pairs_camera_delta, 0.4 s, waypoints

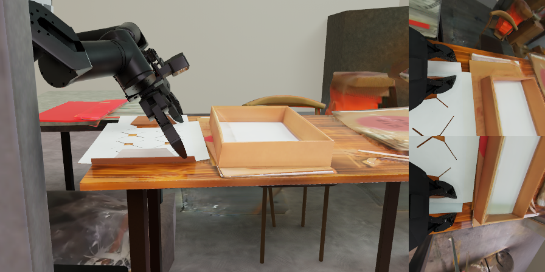R -50 46 916, 52 85 -4, 6 -9 -99, 45. L -84 -68 1364, 49 70 51, 8 55 -83, 44. Camera 292, 0 -97 -25

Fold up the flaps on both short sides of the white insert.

R: position x=+3 y=+6 z=-11 rotation rx=+21.8 ry=-0.4 rz=+1.6 grip=+15 | L: position x=+1 y=+1 z=+9 rotation rx=-21.8 ry=+0.8 rz=-1.3 grip=+15
